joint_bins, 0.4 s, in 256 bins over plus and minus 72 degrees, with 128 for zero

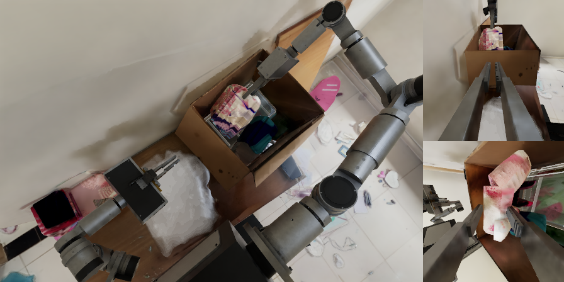R joints -21 10 26 -77 135 96 2, 351 -446 431, 1 76 -65, -1 -65 -76, 37. L joints -118 -118 140 -118 -30 94 8, 320 -124 477, 7 -89 -45, -100 -7 -2, 8. Camera 208 -180 1114, 14 -10 -98, -62 -79 0

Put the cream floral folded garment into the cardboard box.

125 127 126 127 129 125 125 0 128 129 130 128 128 126 126 0
